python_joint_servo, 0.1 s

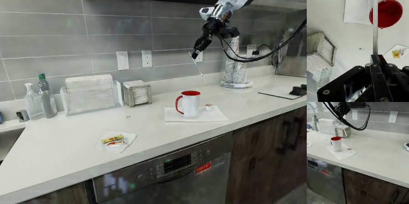R joints -35 20 20 -84 28 104 -95, 677 -80 280, 17 53 -83, -95 32 1, 6. Camera 42 398 314, 88 -36 -31, -40 -92 -5
arm.servo_j([-0.614, 0.356, 0.356, -1.470, 0.489, 1.822, -1.659])
arm.gripper.move(0.006)

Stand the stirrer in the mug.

arm.servo_j([-0.643, 0.203, 0.405, -1.678, 0.690, 1.845, -1.754])
arm.gripper.move(0.000)
